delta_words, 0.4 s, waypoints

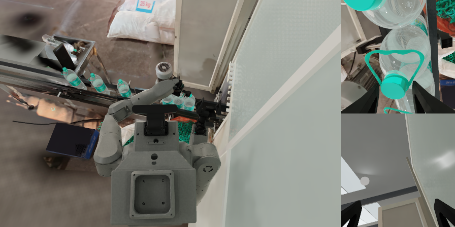R 222 783 485, 16 -94 30, 99 16 -4, 89. L 67 1141 787, 8 95 29, -46 30 -84, 40. Camera 1488, 1 89 47, 100 -1 0

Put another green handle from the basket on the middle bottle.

R left 1 down 2 away 1 tipaway 0 L right 2 down 7 away 4 tipnear 13 tipleft 3 close 40
